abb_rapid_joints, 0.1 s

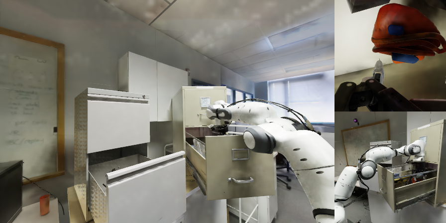R joints -24 30 -14 -56 0 84 102, 561 -393 275, -8 -8 -99, 67 -74 0, 84. Camera 46 516 538, 80 -59 3, -59 -80 -2
MoveAbsJ [-23.6,30.0,-14.2,-56.2,0.2,83.8,101.5], vmax, fine, tool0;
g_MoveTo 84.3;

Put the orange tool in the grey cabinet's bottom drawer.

MoveAbsJ [-23.3,26.8,-14.1,-65.8,-0.1,90.6,100.0], vmax, fine, tool0;
g_MoveTo 83.9;
